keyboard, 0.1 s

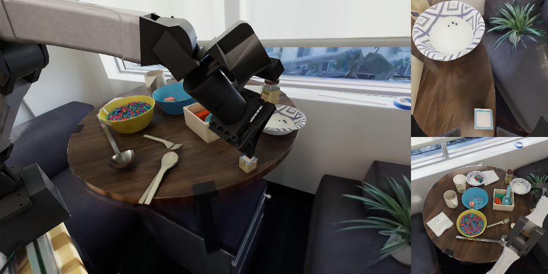R 49 273 333, 51 79 35, 56 0 -83, 51. Camera 335, -6 58 81, 100 10 0

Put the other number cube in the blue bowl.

> d2 f10 w1
